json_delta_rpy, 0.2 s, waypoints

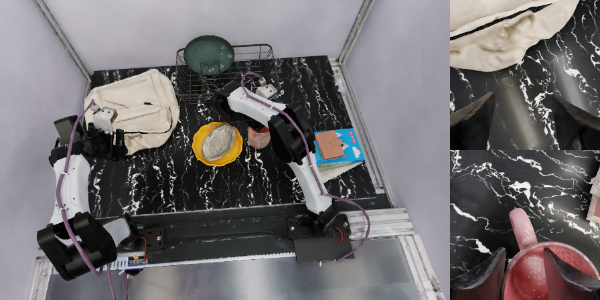R 384 -170 103, 37 -78 -51, -88 -46 7, 40. L 279 343 147, 66 -24 -71, -34 -94 0, 59. Camera -188 -5 932, 48 -1 -88, -7 -100 -2

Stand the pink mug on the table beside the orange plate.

{"right": {"position": {"x": -3.6, "y": 4.9, "z": 37.9}, "rotation": {"roll": 0.3, "pitch": 1.3, "yaw": 6.9}}, "left": {"position": {"x": 0.0, "y": 0.6, "z": 0.3}, "rotation": {"roll": 0.1, "pitch": -0.1, "yaw": 0.4}, "grip": 0.68}}
